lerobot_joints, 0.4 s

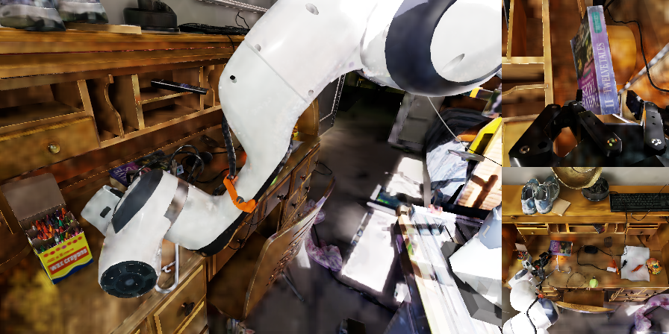R joints 18 64 2 -79 -101 111 52, 787 45 74, 63 -75 -19, -11 15 -98, 58. Camera 369 458 445, 25 -84 -48, -94 -32 7
{"j1.pos": 17.5, "j2.pos": 64.0, "j3.pos": 1.9, "j4.pos": -78.7, "j5.pos": -101.1, "j6.pos": 111.2, "j7.pos": 52.2, "grip.pos": 69}

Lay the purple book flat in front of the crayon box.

{"j1.pos": 16.5, "j2.pos": 66.0, "j3.pos": 1.8, "j4.pos": -75.5, "j5.pos": -101.3, "j6.pos": 112.7, "j7.pos": 50.4, "grip.pos": 70}
